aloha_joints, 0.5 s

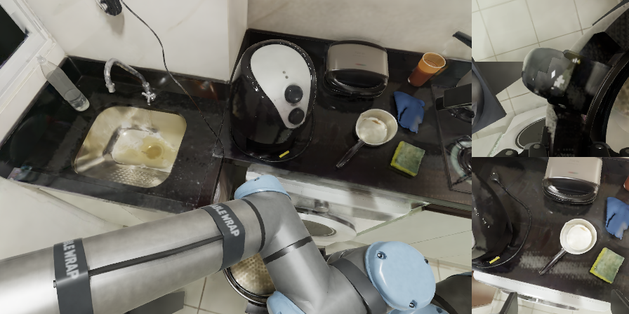R joints -72 -53 -113 -77 82 15, 372 -403 426, 47 1 -88, 2 -100 0, 87. L joints -156 -103 -105 -64 92 -218, 103 -184 137, 1 6 -100, 47 88 5, 31. Camera 89 -4 773, 45 0 -89, 0 -100 0
[-2.714, -1.793, -1.837, -1.123, 1.604, -3.809, 0.36, -1.249, -0.929, -1.964, -1.348, 1.438, 0.260, 1.00]

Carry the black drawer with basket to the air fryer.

[-2.670, -1.953, -1.618, -1.181, 1.607, -3.723, 0.00, -1.249, -0.929, -1.964, -1.348, 1.438, 0.260, 1.00]
